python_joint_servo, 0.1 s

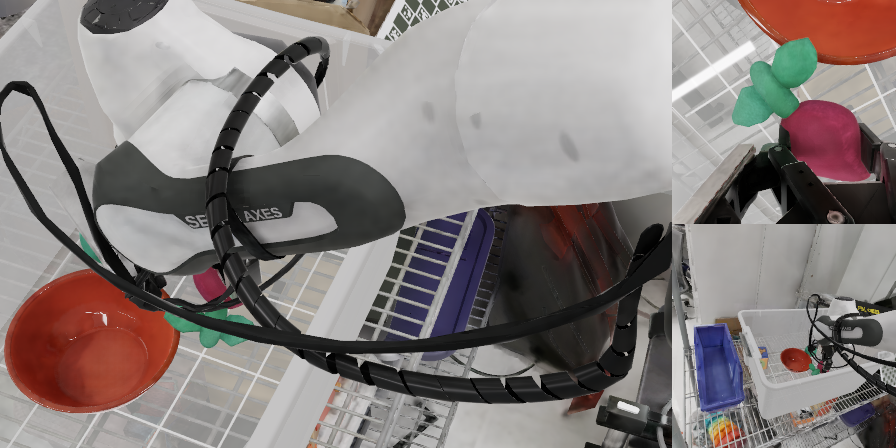R joints 5 65 -20 -63 13 122 109, 740 -122 67, -8 -11 -99, 86 -51 -1, 53. Camera 407 385 845, 25 -59 -76, -92 -39 0
arm.servo_j([0.088, 1.130, -0.357, -1.100, 0.227, 2.121, 1.899])
arm.gripper.move(0.053)

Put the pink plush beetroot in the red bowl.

arm.servo_j([0.104, 1.078, -0.359, -1.168, 0.208, 2.117, 1.875])
arm.gripper.move(0.013)
